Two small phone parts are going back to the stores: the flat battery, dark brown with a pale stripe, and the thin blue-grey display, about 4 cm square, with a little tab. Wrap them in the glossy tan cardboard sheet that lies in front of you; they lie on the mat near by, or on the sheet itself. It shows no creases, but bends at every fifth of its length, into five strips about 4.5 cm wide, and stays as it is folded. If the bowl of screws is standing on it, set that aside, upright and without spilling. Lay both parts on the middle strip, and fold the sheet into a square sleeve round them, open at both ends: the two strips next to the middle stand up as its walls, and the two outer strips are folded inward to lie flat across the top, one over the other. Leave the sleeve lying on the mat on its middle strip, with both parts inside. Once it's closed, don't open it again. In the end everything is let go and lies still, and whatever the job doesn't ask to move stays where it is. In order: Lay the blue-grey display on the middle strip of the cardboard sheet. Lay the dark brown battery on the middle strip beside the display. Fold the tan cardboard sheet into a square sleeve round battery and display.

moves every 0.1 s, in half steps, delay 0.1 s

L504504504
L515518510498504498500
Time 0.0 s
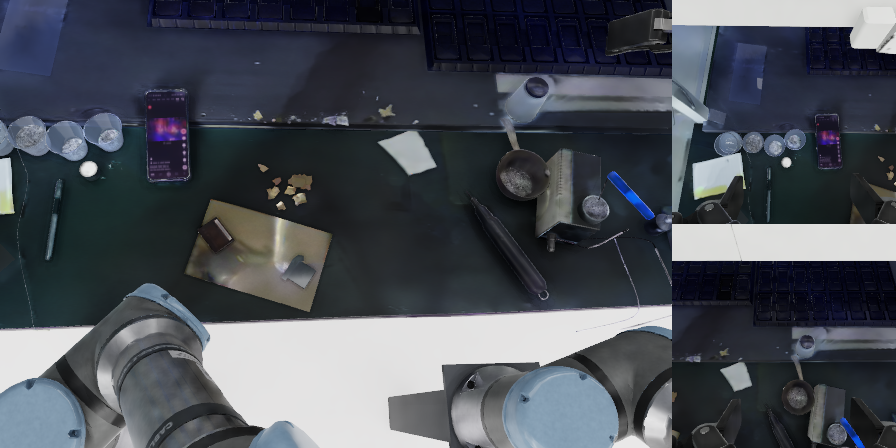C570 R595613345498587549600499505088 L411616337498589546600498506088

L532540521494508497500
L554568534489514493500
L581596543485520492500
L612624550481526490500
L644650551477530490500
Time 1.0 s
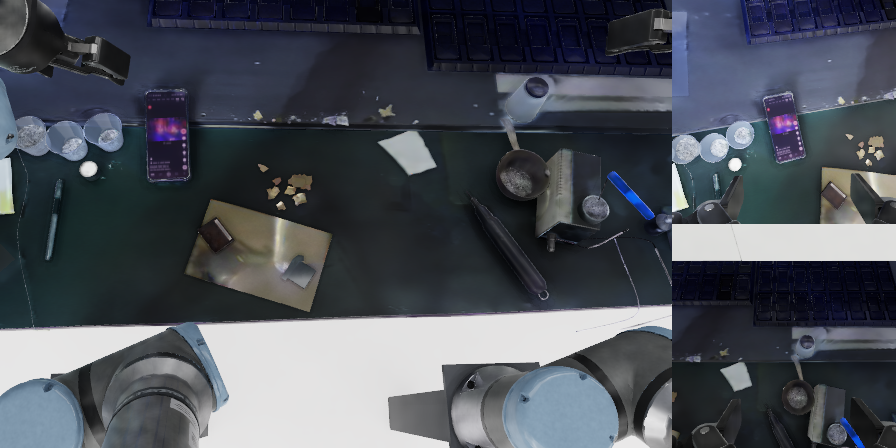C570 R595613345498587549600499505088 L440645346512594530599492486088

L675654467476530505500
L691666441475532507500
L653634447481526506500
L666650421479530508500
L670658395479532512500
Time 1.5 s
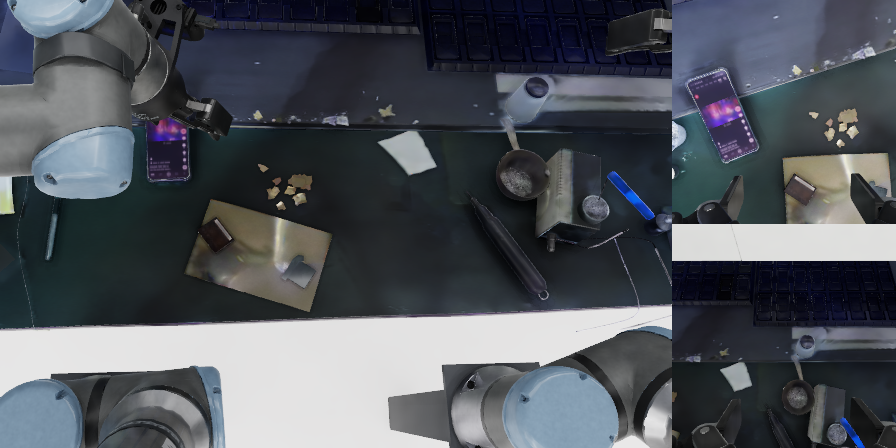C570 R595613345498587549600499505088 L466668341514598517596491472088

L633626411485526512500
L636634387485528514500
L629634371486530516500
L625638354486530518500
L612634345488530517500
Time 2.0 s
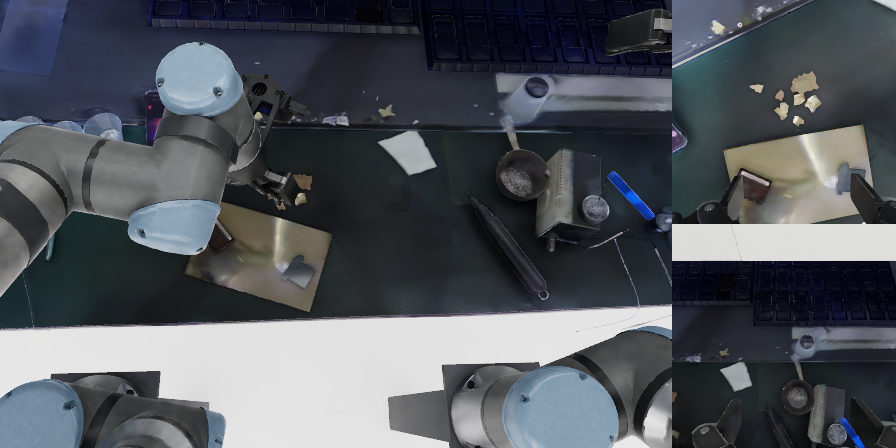C570 R595613345498587549600499505088 L488689326509599506591494458088

L592618351490528517500
L568596372494524515500
L546570402495518511500
L527546437497510508500
L514526464498506504500
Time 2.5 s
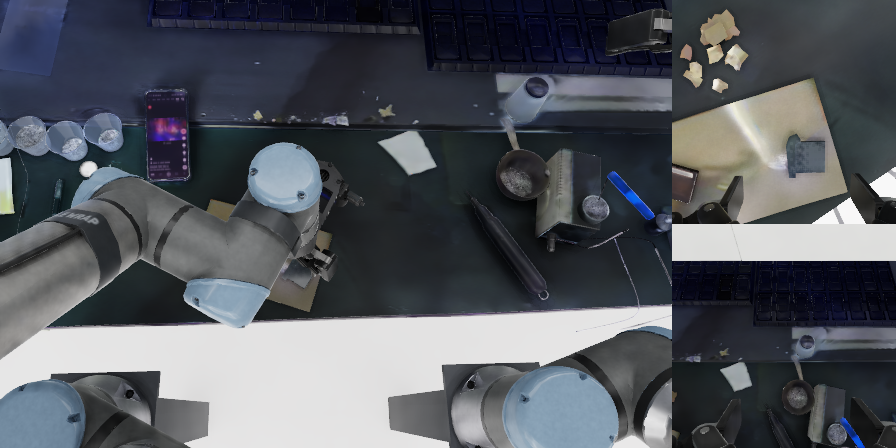C570 R595613345498587549600499505088 L502705306502600501585499447088

L506514481
L503508492
L502504496
hold
hold
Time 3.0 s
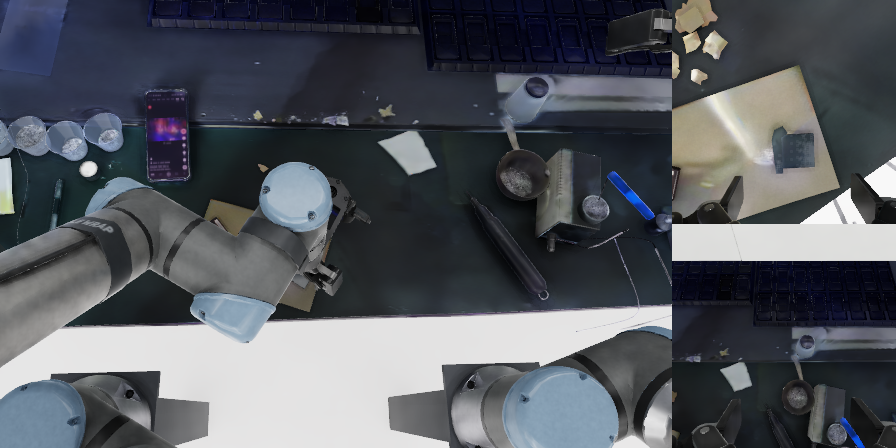C570 R595613345498587549600499505088 L503708303500600500584500445088

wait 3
L500502502500500500471
L502502502500500500471
L502504502500498500471
L502504504
L504506504500498500478
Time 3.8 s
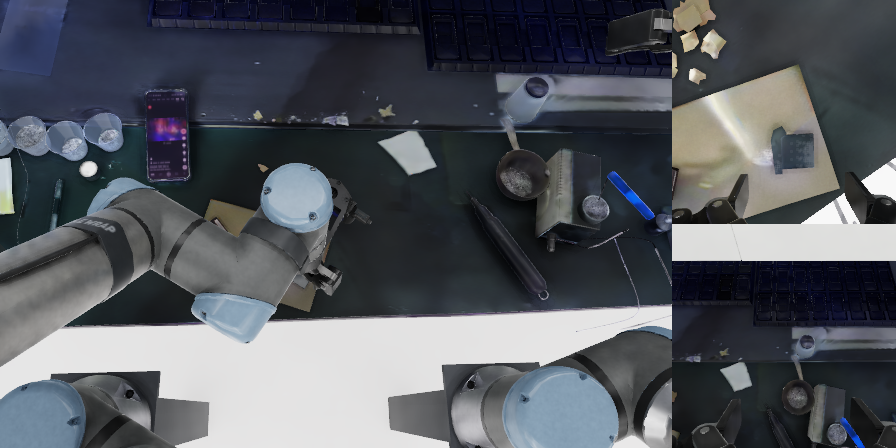C570 R595613345498587549600499505088 L503708303500600500584500445073

L504506504500498500493
L504506504
L504504504
L504504504
L504504504
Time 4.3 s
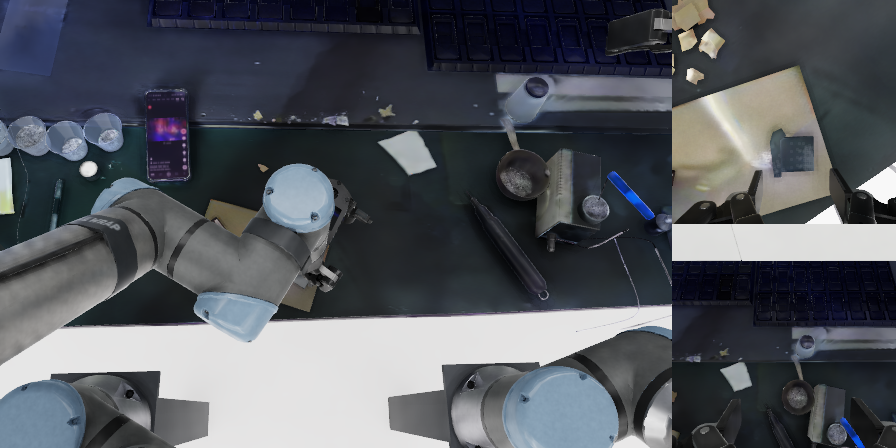C570 R595613345498587549600499505088 L503709303500600500584500446059

L505504506
L505504506
L505504506
L505506506
L504506504
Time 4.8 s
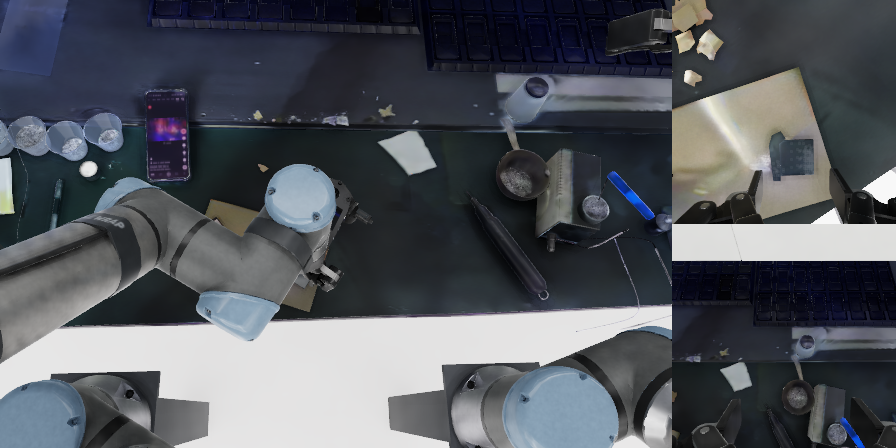C570 R595613345498587549600499505088 L504710303500600500584500446059

L504504504
L504504504
L504504504500498500500
L502506504
L502506504
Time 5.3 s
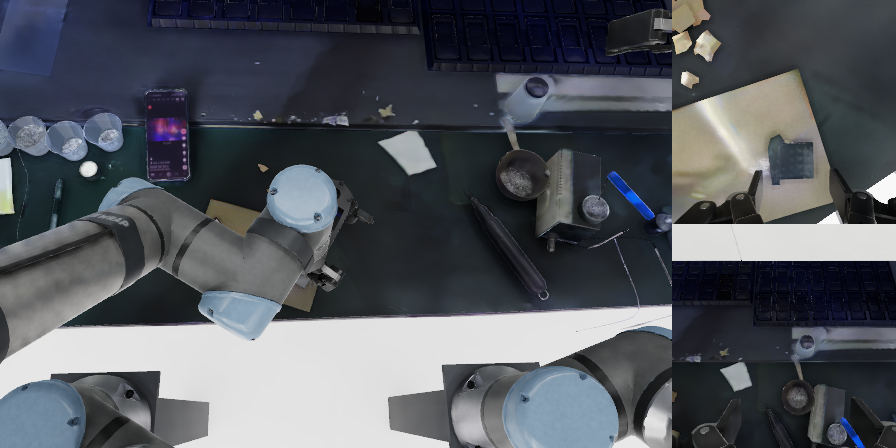C570 R595613345498587549600499505088 L504711303500600500584500446059

L502506504
L504506504
L504506504
L504504502
L502504502
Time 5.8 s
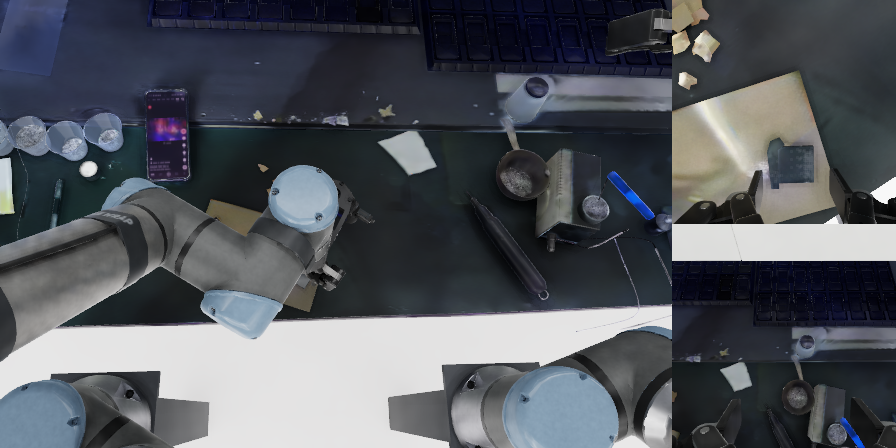C570 R595613345498587549600499505088 L505712304500600500585500447059

L502506502500498500500
L502506504
L502508502
L502508502
L502506502
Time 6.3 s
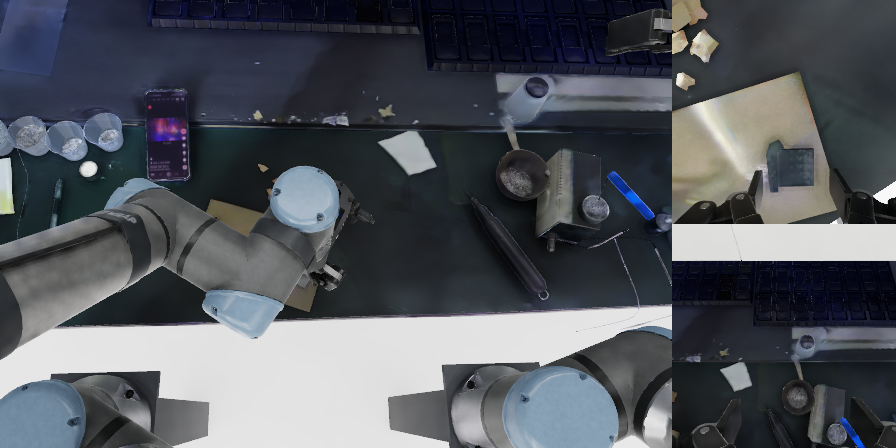C570 R595613345498587549600499505088 L505713304500600500585500447059

L502506502
L502506502
L502506500
L500508500
L500508500
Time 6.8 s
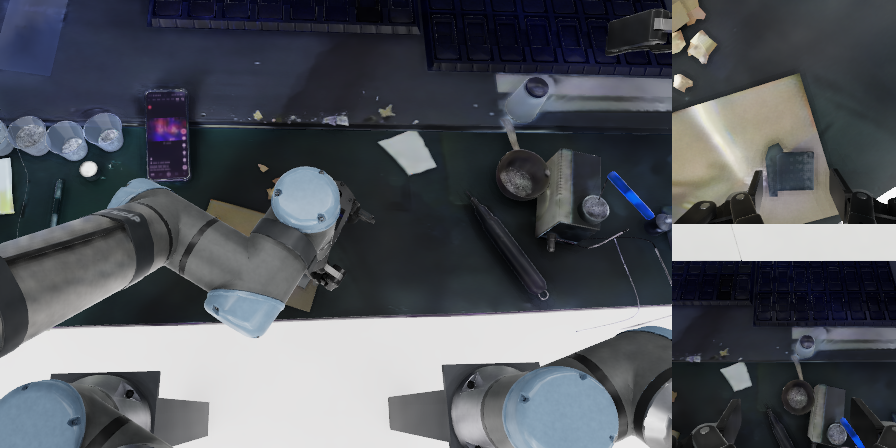C570 R595613345498587549600499505088 L505714304500600500585500448059

L500508500
L500508500
L500508500
L500508500
L500506500
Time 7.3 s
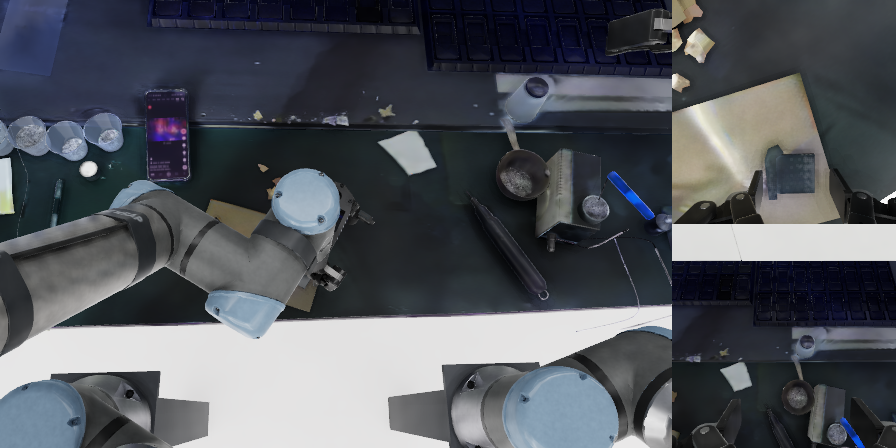C570 R595613345498587549600499505088 L505715304500600500585500448059

L500506500
L500506500
L500508500
L500508500
L500508500
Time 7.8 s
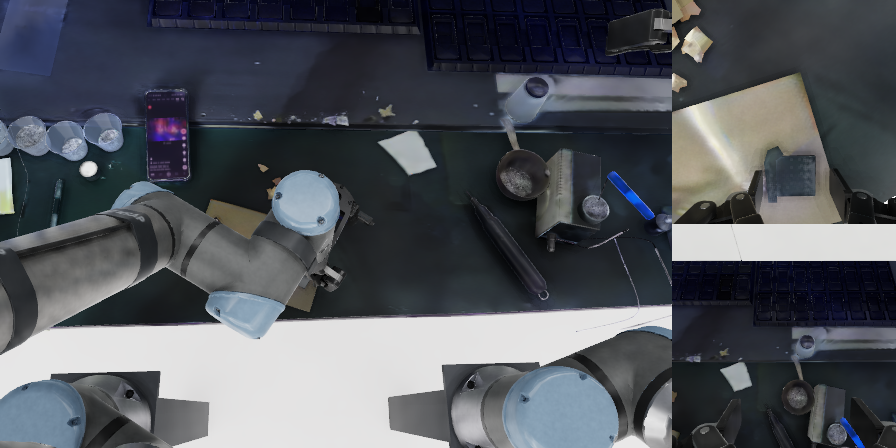C570 R595613345498587549600499505088 L505717304500600500585500448059

L500508500
L500506500
L500506500
L500506500
L500506500
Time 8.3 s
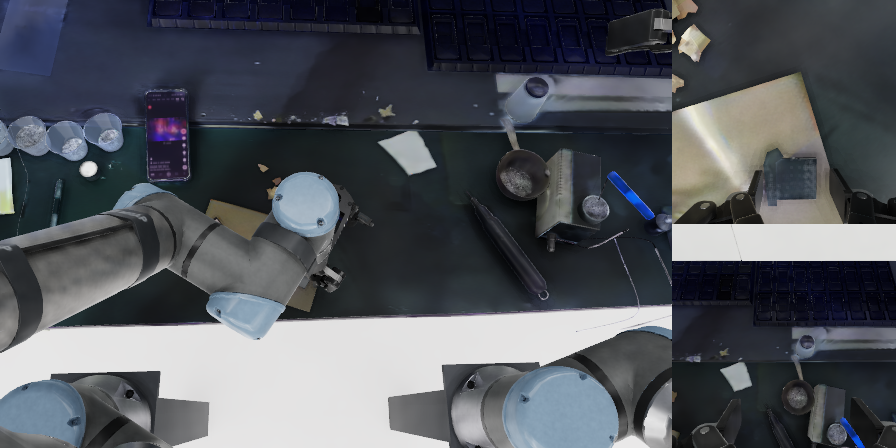C570 R595613345498587549600499505088 L505718304500600500585500448059

L500506500
L500504500
L500504500
hold
L500504500
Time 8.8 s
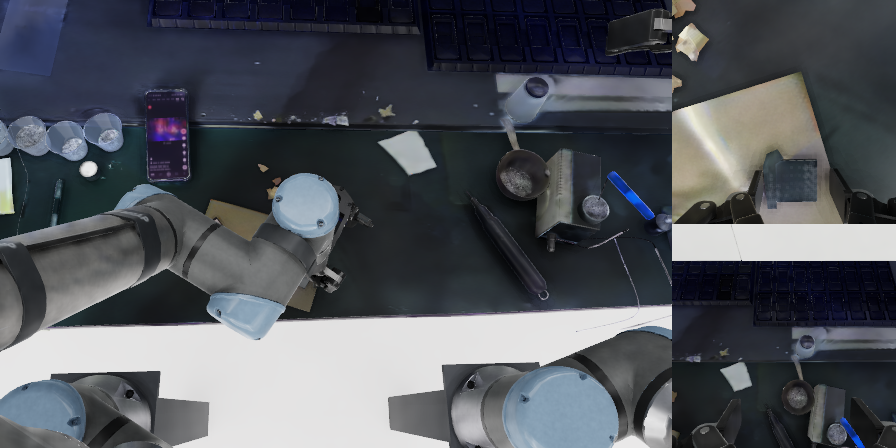C570 R595613345498587549600499505088 L505718304500600500585500448059

hold
hold
L500502500
L500502500
L500504500
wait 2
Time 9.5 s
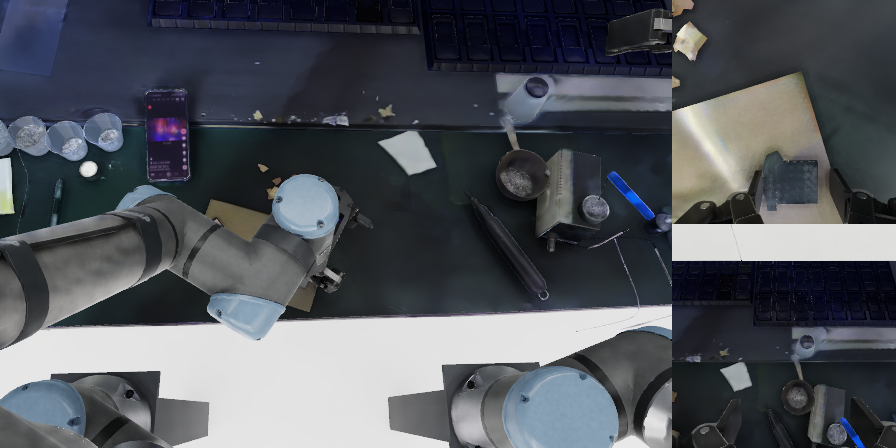C570 R595613345498587549600499505088 L505719304500600500585500448059

L500500500
hold
L500498500
L500496498
L500494498
L500492498
L500492498
L500492500
L502492500
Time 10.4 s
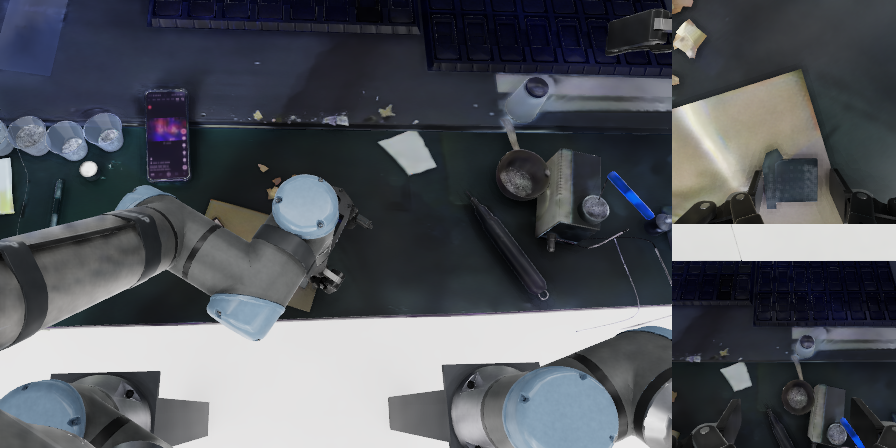C570 R595613345498587549600499505088 L505719304500600499585500448059

L502494502
L502494502
L502496502
L502496502
hold
hold
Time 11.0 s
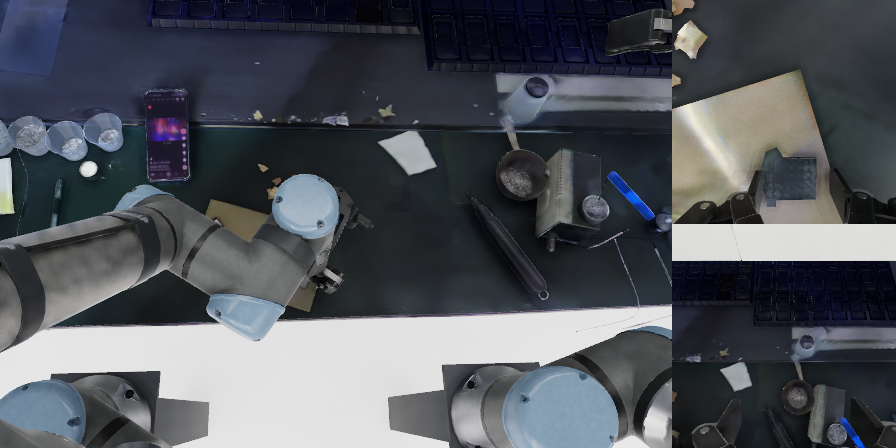C570 R595613345498587549600499505088 L505718304500600499585500448059

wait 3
L498500502
hold
L498500502500498500460
L498500502500498500460
L498500502500498500460
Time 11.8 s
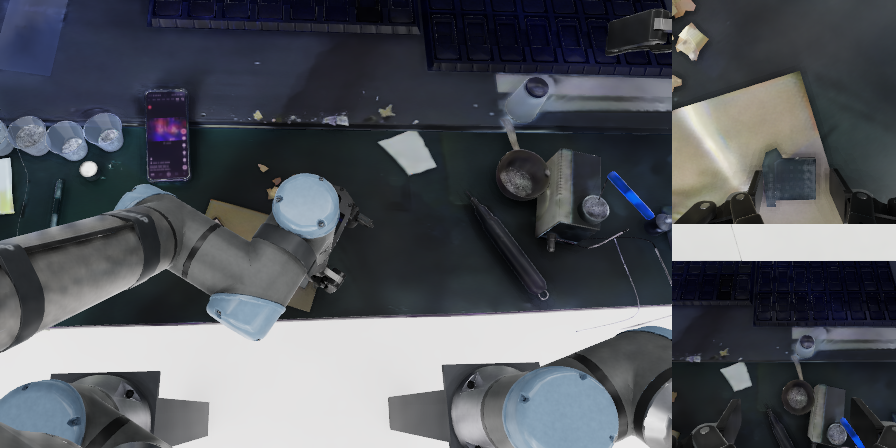C570 R595613345498587549600499505088 L505718304500600500585500448059

hold
L498500502500500500460
L500500500500500500464
L500500500500500500466
L500500500500500500466
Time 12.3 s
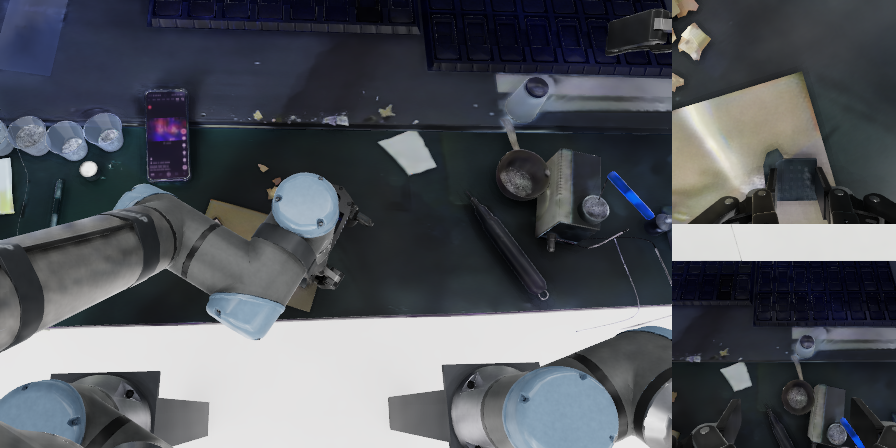C570 R595613345498587549600499505088 L505718304500600500586500448034

L500500500500500500466
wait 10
L500496500
L500492500
L500472500
L500454500
L500432500
L500416500
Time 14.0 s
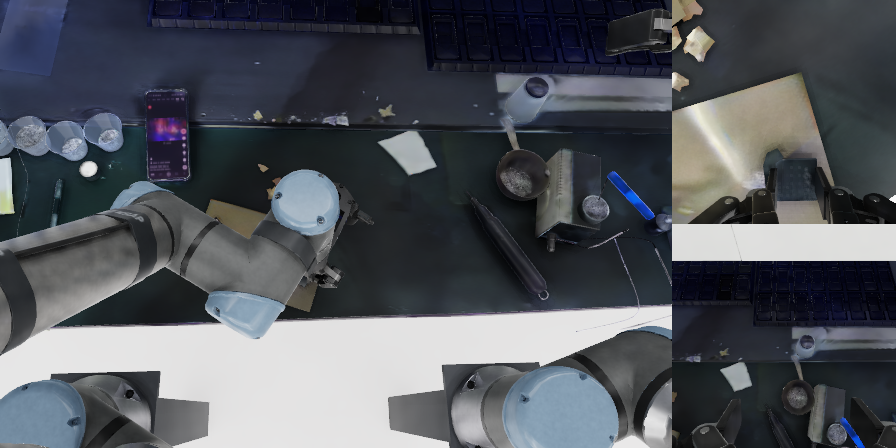C570 R595613345498587549600499505088 L505715304500600500586500448034

L500414500
L500418500
L500440500
L500460500
L500478500
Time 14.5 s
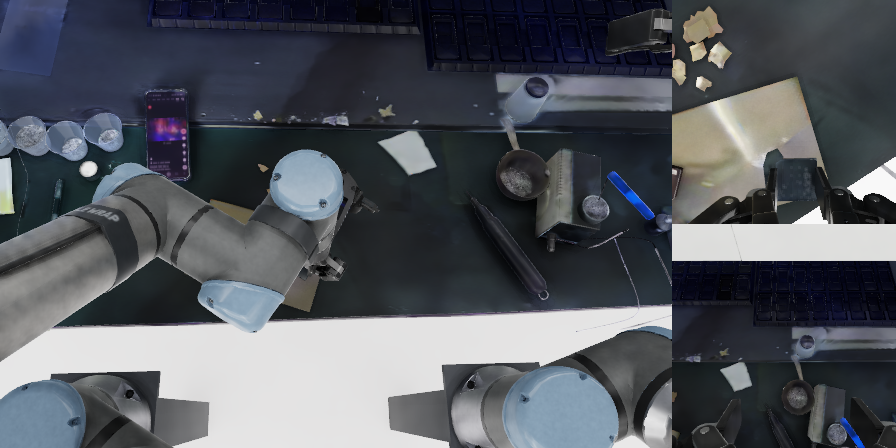C570 R595613345498587549600499505088 L505704304500600500586500448034

L500490500
L500496500
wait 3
L473500507500492500490
L415504517500476500490
L362508523500460500490
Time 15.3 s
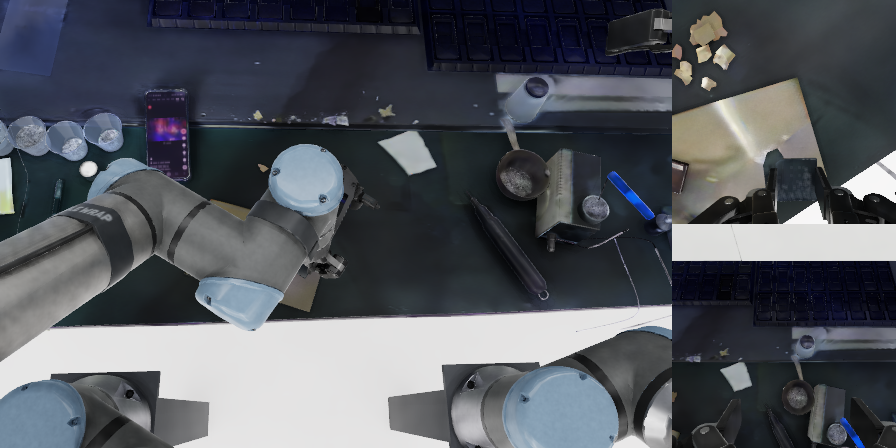C570 R595613345498587549600499505088 L504701305500600500586500449034

L349512518500456500490
L379510511500464500490
L420508505500476500490
L456506501500486500490
L478504498500494500490
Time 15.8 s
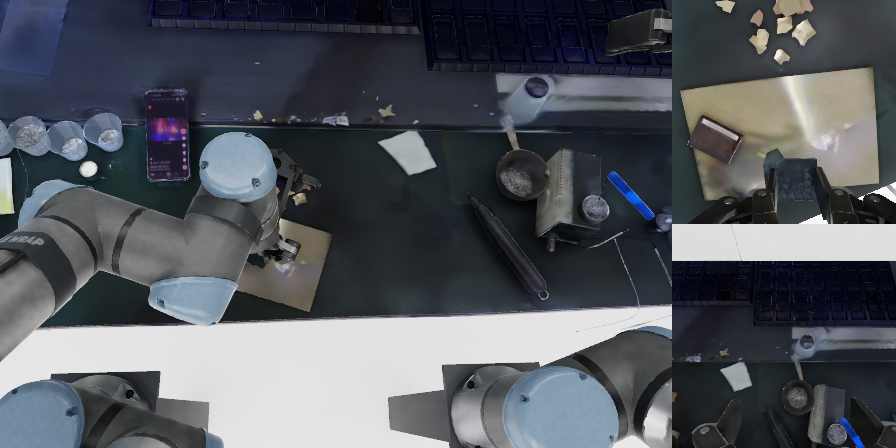C570 R595613345498587549600499505088 L487702308500600500594500465034

L490504497
L496504498
L498502498
hold
hold
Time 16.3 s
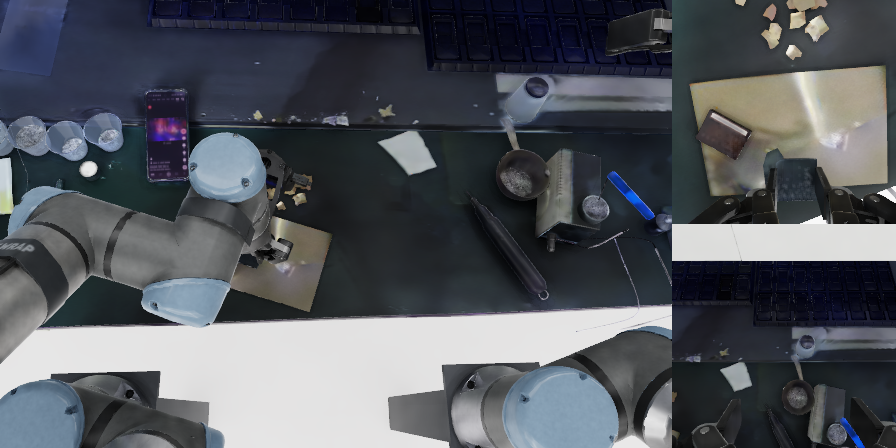C570 R595613345498587549600499505088 L485703308500600500595500467034

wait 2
L502510496
L503518492
L503528490
L503536488
L503540488
L503542488
L503544490
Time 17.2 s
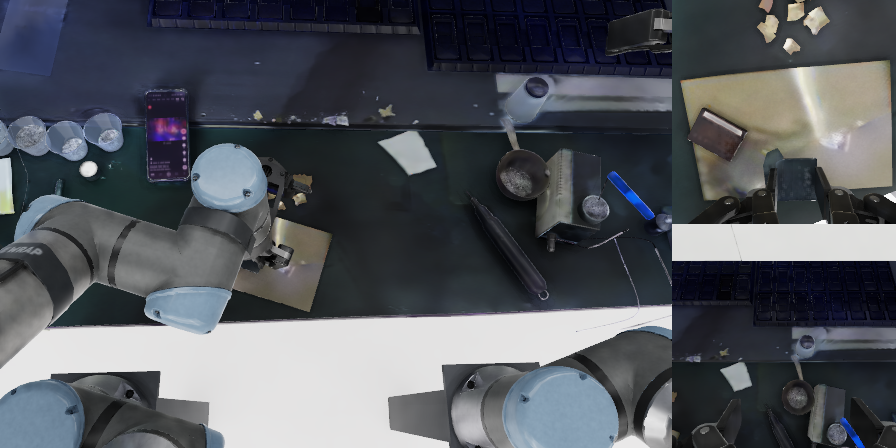C570 R595613345498587549600499505088 L485707306500600500594500467034

L501544492
L501544494
L501544494
L502540496
L500536496
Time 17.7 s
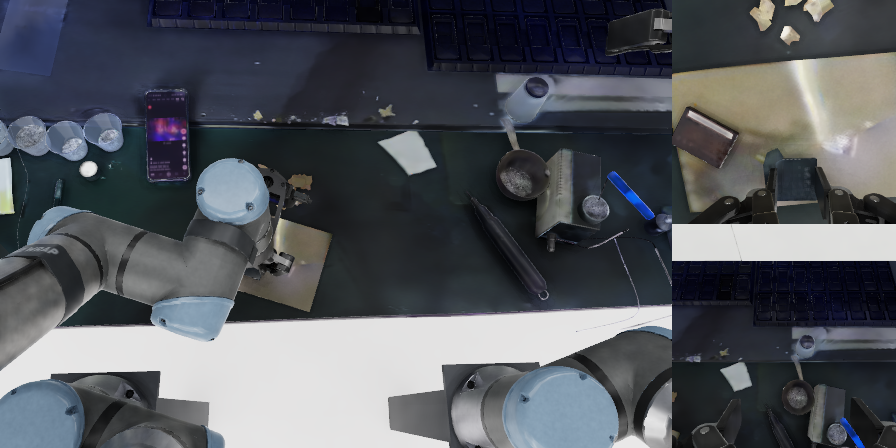C570 R595613345498587549600499505088 L485713305500600500594500467034

L500528498
L500522498
L500516498
L500512498
L500510498
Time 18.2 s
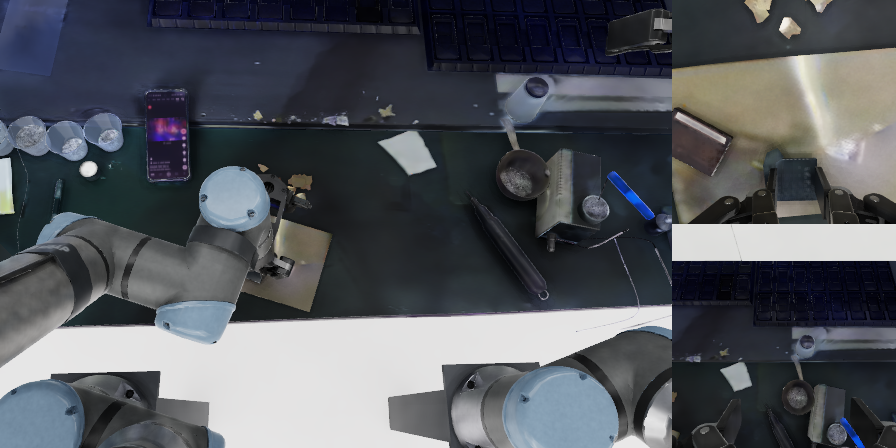C570 R595613345498587549600499505088 L485717305500600500594500467034

L500506498
L500504498498500500518
L500502498498500500518
L500502498498500500518
L500502500500500500518
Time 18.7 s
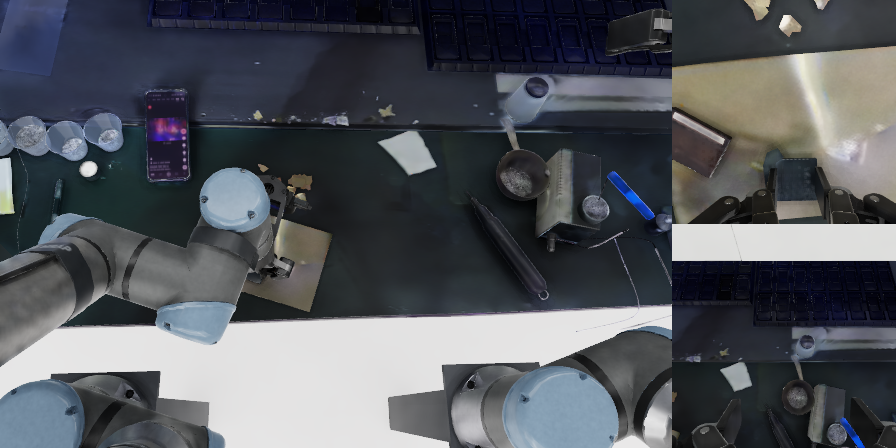C570 R595613345498587549600499505088 L485718305500600500594500467034

L500492500500500500518
L500484502500500500505
L500460502
L500438502
L500420502
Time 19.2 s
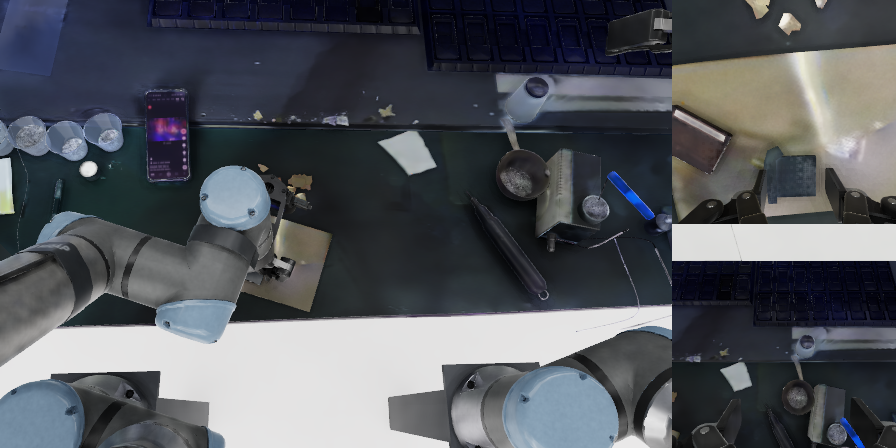C570 R595613345498587549600499505088 L485716305500600499594500467052

L500408502
L500426502
L500446502
L500468500
L500482500
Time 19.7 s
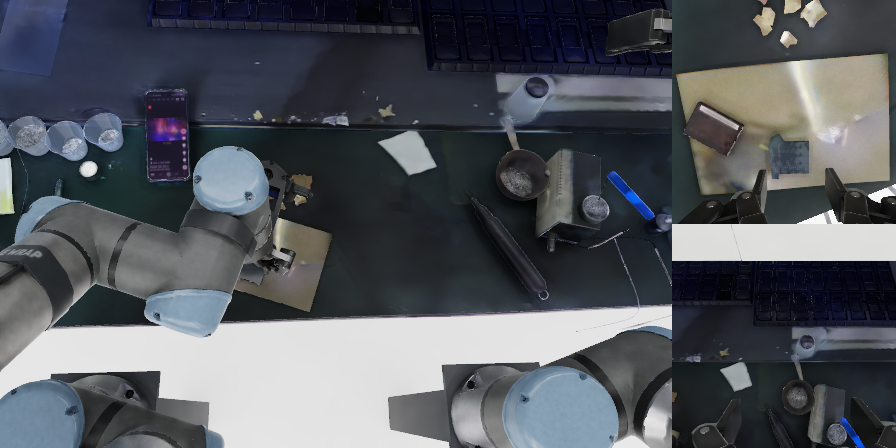C570 R595613345498587549600499505088 L485705305500600499594500467052

L500490502
L500494502
hold
hold
hold
